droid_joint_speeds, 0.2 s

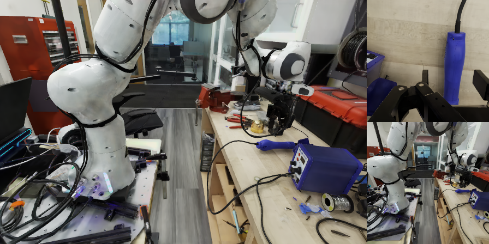R joints -10 36 31 -98 -24 126 25, 637 177 119, -3 -5 -100, -10 99 -4, 62. Camera 209 -477 480, 4 89 -45, 100 -4 3

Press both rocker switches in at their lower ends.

[0.01, -0.54, -0.22, -0.83, -0.46, 0.76, 0.60, 0.30]
